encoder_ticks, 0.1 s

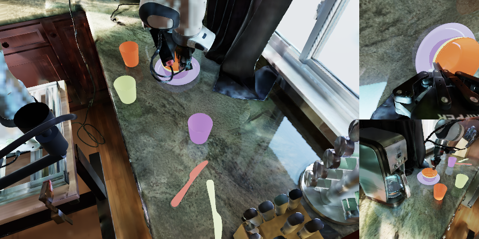R joints 11 14 -18 -119 24 130 -23, 575 -11 72, 0 25 -97, 0 97 25, 2. Camera 337 -672 679, 20 57 -80, 94 -34 -1
2175,2208,1845,696,2323,3522,1790,2

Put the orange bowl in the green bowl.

2172,2209,1847,701,2323,3518,1791,0
